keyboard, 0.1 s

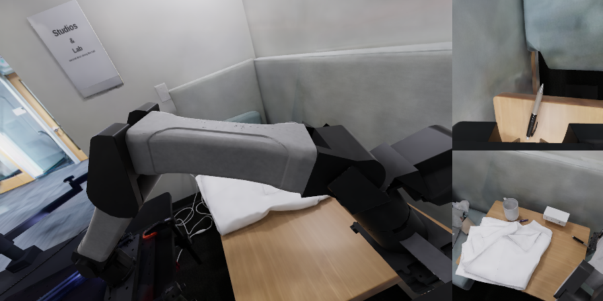R 166 370 191, 41 91 -6, -91 40 -13, 25. Camera 477, -19 47 86, 93 37 0

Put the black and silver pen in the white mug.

> d1 f2 i1 e1
